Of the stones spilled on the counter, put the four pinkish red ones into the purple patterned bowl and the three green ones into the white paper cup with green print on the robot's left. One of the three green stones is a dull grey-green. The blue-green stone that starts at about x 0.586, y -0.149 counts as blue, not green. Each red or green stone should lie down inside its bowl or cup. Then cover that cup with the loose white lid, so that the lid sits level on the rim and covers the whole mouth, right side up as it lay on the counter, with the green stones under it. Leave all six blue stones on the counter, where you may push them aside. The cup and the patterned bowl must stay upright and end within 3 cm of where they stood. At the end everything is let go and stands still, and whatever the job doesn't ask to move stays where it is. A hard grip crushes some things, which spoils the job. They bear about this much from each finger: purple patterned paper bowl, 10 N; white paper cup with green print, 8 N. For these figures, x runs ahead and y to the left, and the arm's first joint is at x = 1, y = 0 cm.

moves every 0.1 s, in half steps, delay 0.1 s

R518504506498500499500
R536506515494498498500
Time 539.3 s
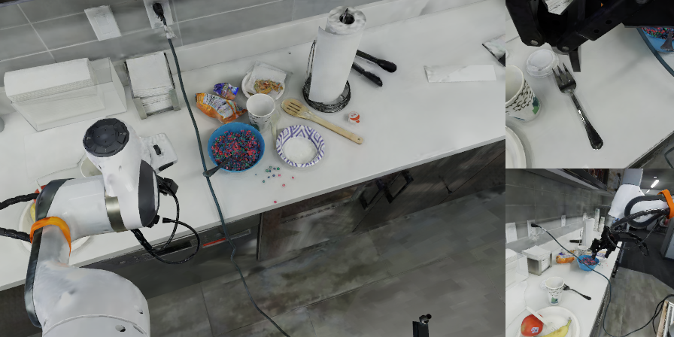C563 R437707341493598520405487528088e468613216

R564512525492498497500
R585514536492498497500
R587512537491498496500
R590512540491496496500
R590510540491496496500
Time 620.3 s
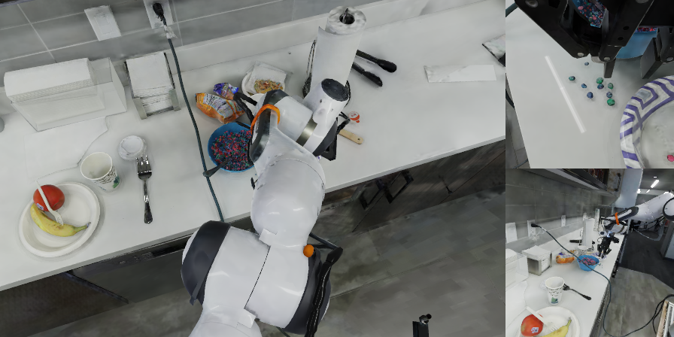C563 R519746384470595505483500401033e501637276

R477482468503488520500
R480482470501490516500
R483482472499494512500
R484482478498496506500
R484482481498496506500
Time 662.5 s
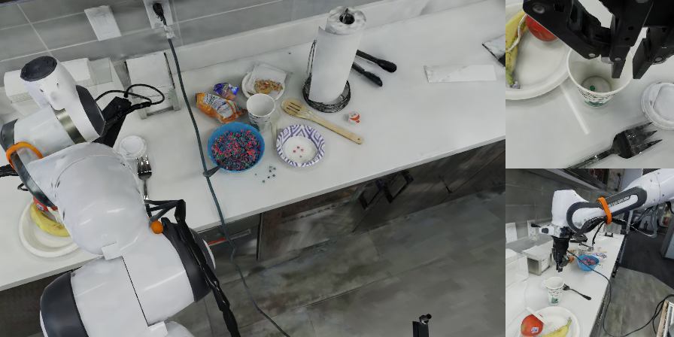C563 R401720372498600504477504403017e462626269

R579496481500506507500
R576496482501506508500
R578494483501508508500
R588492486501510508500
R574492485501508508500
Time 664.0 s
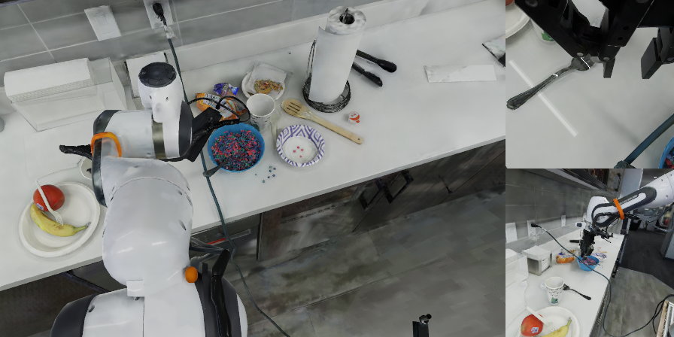C563 R448721374490599510454504411033e471618256

R580494492504510511500
R563494492504506508500
R566494492504506508500
R568494493504508508500
R576494495504508511500
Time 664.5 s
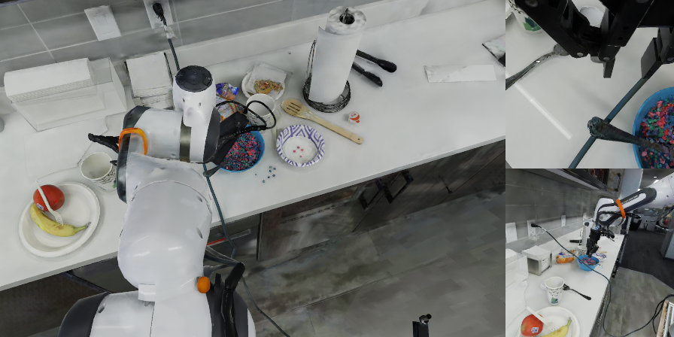C563 R463721375488598512448504415033e474618254

R562494494504506508500
R566496495506506509500
R567496497504508511500
R575498496504508511500
R560496497504506508500
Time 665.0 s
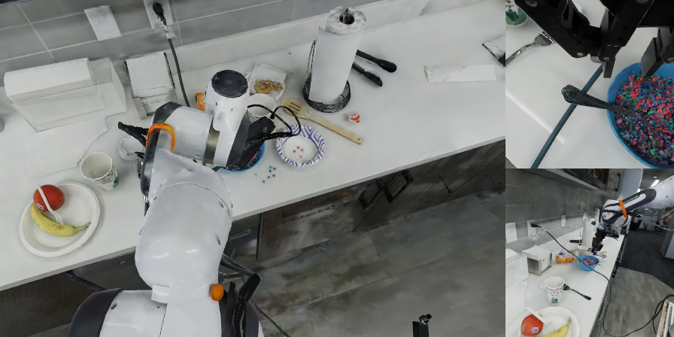C563 R478721376485598516441504419033e476617253

R560506500506506509500
R560514503504508511500
R571522505506508512500
R558522506504506511500
R558532509504506511500
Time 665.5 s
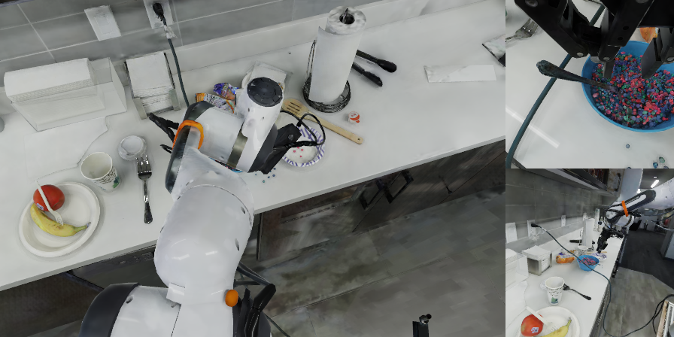C563 R493723376484597519434504425033e479618254

R556542512504508511500
R560548513506508512500
R543538512504506511500
R540544513504506511500
R536544515506508512500
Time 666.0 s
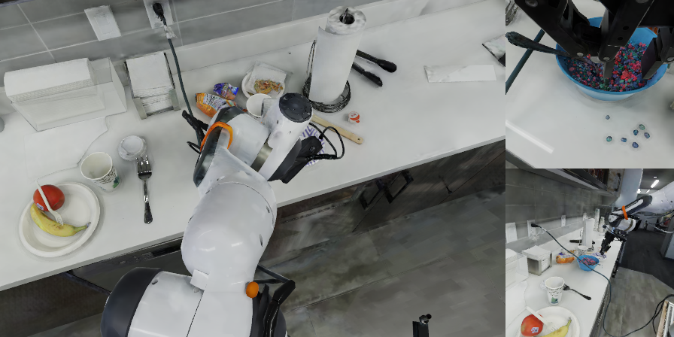C563 R505730376482596522429503430033e484620257

R534544515507508510500
R525532514506506509500
R519530512506506509500
R513524512506506509500
R513522512506506509500
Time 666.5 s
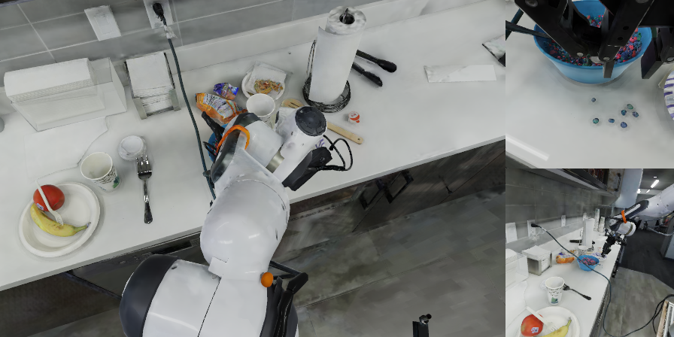C563 R512738376481595526424502436033e487622261

R512522511506504509500
R508520509506502509500
R507518510504502508500
R506516509505500506500
R506514509505500506500
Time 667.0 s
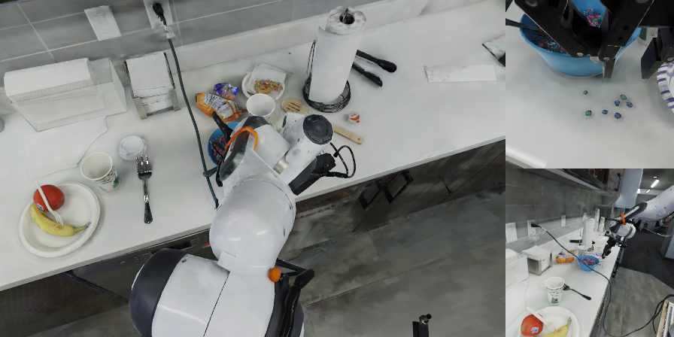C563 R515742377480594528420501439033e489624263

R506512509505500506500
R501508508504498505500
R498506509504496505500
R496502509504496505500
R496500509504496505500
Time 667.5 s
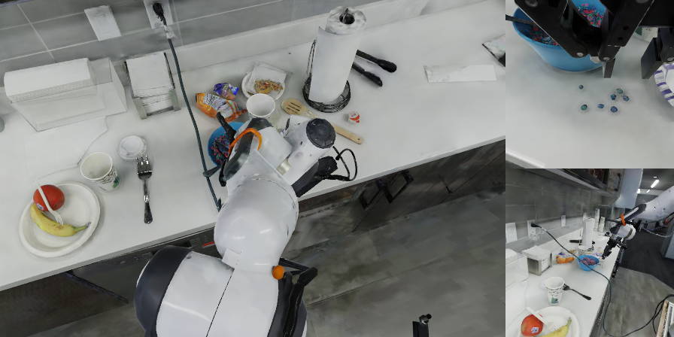C563 R517744377480594529419501441033e490624264

R494498511504496505500
R494498511504496505500
R496500509504496505500
R496500509
R495500506
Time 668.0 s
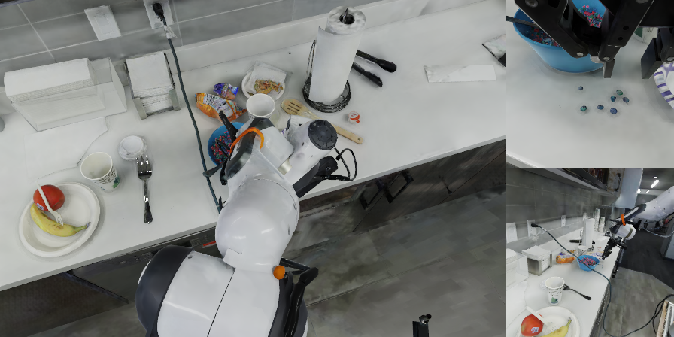C563 R517744377478593530420500440033e490625264

R495498504
R496498502
R496498499
hold
R498500496
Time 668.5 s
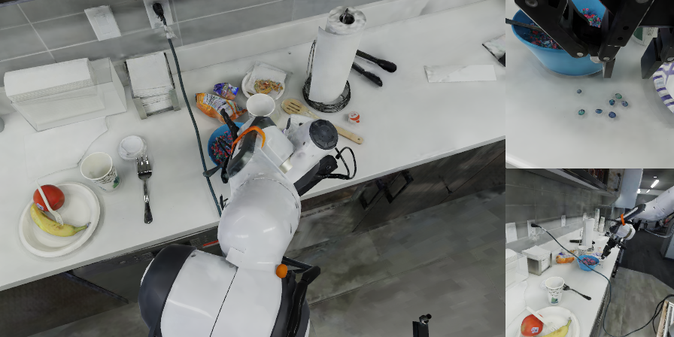C563 R516744379477592531421500439033e491625264

R498500496
R498500496
hold
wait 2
R498510506497502498494
R496524512495504496494
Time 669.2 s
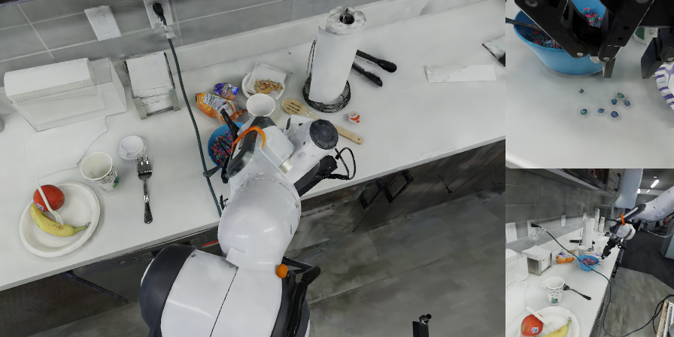C563 R516744378476592530421500439033e491625265

R492540517494504495495
R490552523492504494500
R495554524493506492500
R499552524494506491500
R505544524496506489500
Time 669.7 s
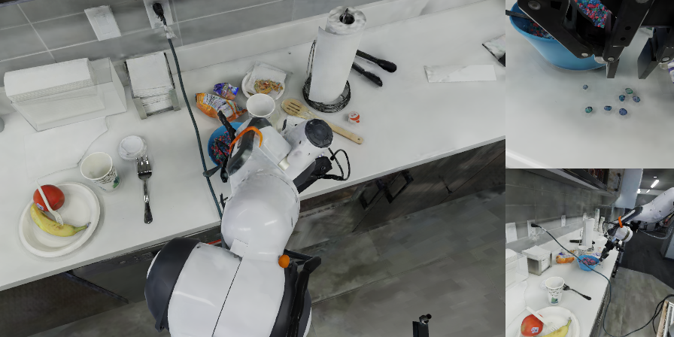C563 R513750380475593527420497440027e492628268

R507538520498504489500
R508530519500504490500
R510528517500504490500
R509524514500504490500
R509524514500504490500
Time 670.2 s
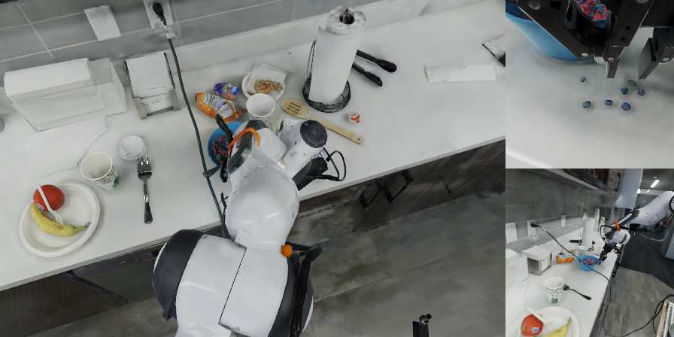C563 R512755382476593526420496440027e493631272

R509522514500504490500
R509520512500504490500
R509518512500504490500
R509518512500504490500
R509516512500504490500
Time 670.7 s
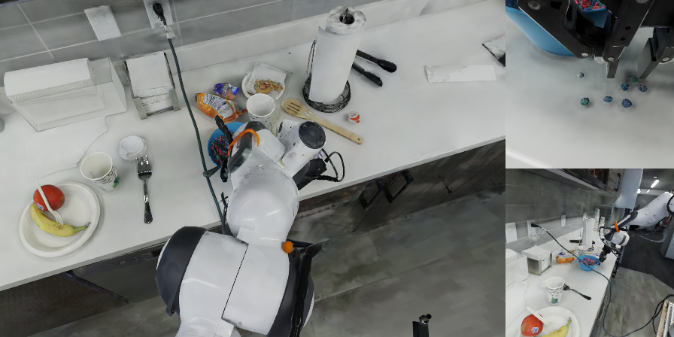C563 R512758382476593526420496440027e494632273

R510514510500502490500
R510514510500502490500
R511512508500502490500
R511510508500502490500
R511510508500502490500
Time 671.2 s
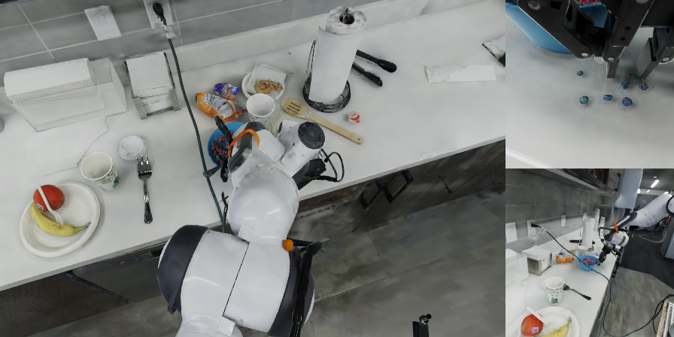C563 R512759383476594526420496440027e494633274

R510508507500504490500
R508508506500504493500
R505506504
R503504500
hold
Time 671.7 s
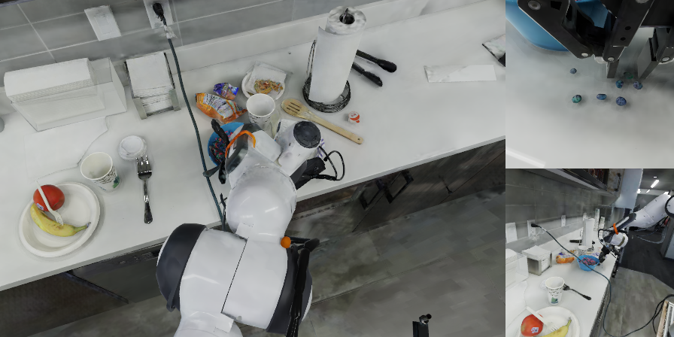C563 R513760384480594527419499441027e494633275

hold
hold
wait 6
R500502497500500500474
R500502497500500500474
R500502497500500500475
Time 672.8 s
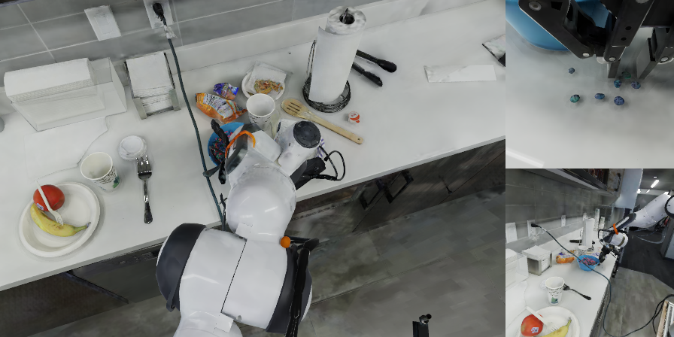C563 R513760384480594527419500442020e494633275

R500502497500500500485
R498496496500498500494
R498496496500498500493
R498496496500498500493
R498496496
R498496496
R498496496
R498496496
R498496496
R498496496
R498496496
R498496496
R498496496
R497496498
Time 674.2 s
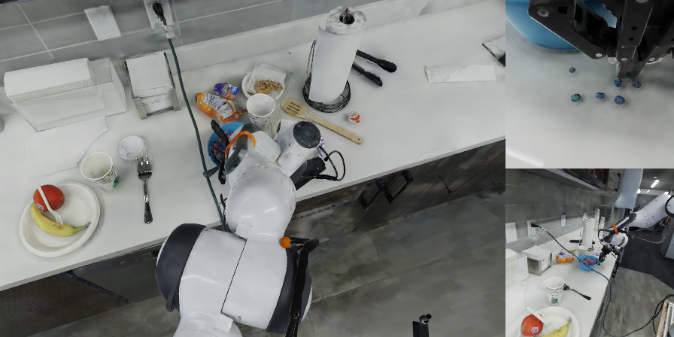C563 R513760384480594527419500441007e493633275

R498496499
hold
R499496502
R500496503
R500496503
R500496503
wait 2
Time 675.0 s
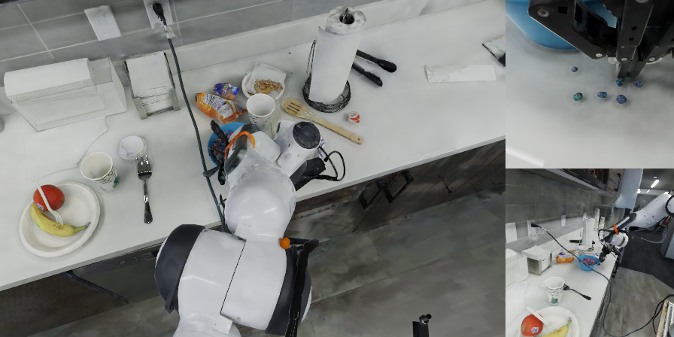C563 R513759383480594527419500441007e493632274

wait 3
R499486494
R500472487
R507440478
R511414468
R505386456
R495368446
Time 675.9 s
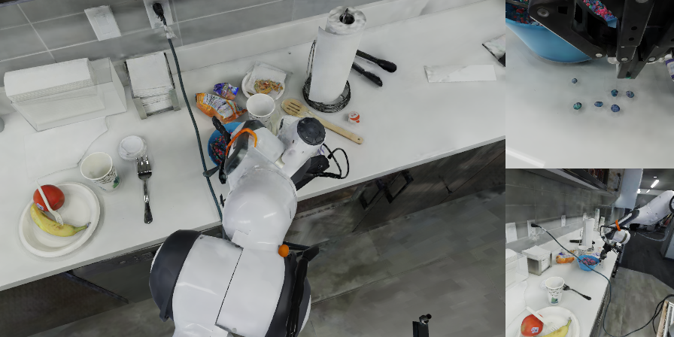C563 R514751382480594527419500441007e492629270

R459372437497500498493
R427382431494500495493
R408412436492500494493
R402434447492500494493
R405452457492500494493
